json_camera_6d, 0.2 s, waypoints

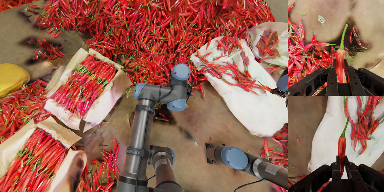R 813 -29 798, 7 25 97, 61 -78 16, 14. L 162 -8 831, 2 31 95, -59 77 -24, 19. Camera 1050, -2 -31 -95
{"right": {"position": [0.813, -0.029, 0.798], "rotation": [-0.792, -0.575, 0.206, 0.607, -0.778, 0.161], "gripper": 0.014}, "left": {"position": [0.162, -0.008, 0.831], "rotation": [0.805, 0.559, -0.199, -0.593, 0.768, -0.240], "gripper": 0.019}}

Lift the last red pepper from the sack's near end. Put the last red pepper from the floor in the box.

{"right": {"position": [0.749, -0.056, 0.776], "rotation": [-0.898, -0.417, 0.142, 0.436, -0.887, 0.151], "gripper": 0.014}, "left": {"position": [0.096, -0.023, 0.807], "rotation": [0.654, 0.715, -0.248, -0.756, 0.626, -0.191], "gripper": 0.019}}
